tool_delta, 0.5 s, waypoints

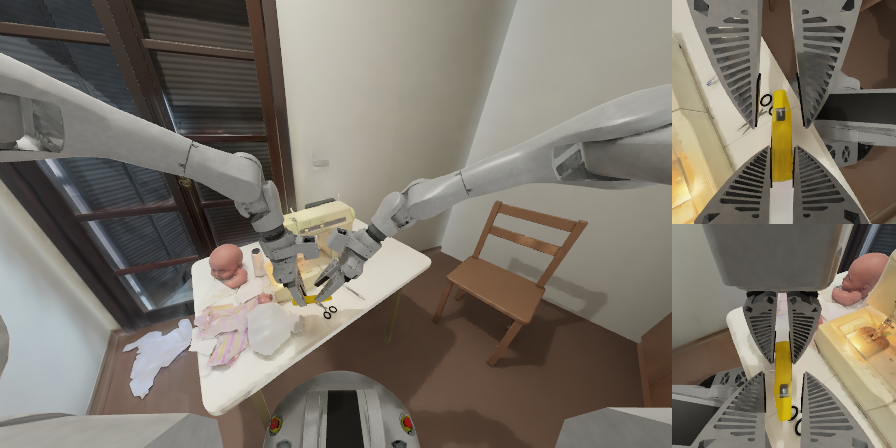R -50 449 421, -64 77 -9, -13 0 99, 50. L -102 473 412, 21 98 2, 13 -1 -99, 29. Base. Camera 592, 0 46 89, 100 0 0

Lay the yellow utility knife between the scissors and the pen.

R500500500500500500502 L505499472501500500471 B500500500
